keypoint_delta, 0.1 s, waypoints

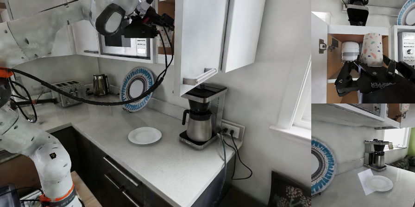R 44 -27 831, 61 38 70, -75 0 66, 81. Camera 643, -1 36 93, 100 2 0

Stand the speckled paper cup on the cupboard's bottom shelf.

R509500530498499503505499498
